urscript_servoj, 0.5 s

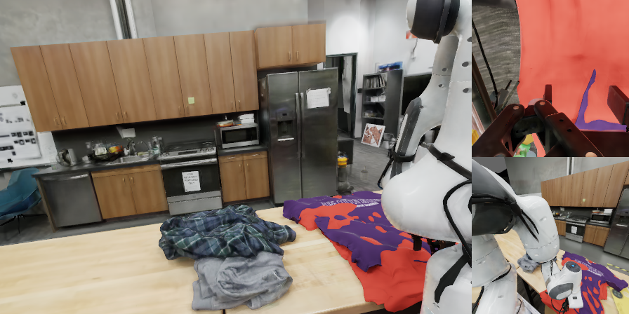R joints -39 -3 -9 -172 -9 171 64, 213 -224 62, -1 0 -100, 97 -24 -1, 60. Camera -212 431 581, 94 -23 -26, -27 -96 -11
servoj([-0.6752, -0.0507, -0.1621, -2.9948, -0.1485, 2.9761, 1.1162])
rq_move(81)

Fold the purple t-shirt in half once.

servoj([-0.6657, 0.0299, -0.1517, -2.9796, -0.0097, 3.0506, 1.1004])
rq_move(82)
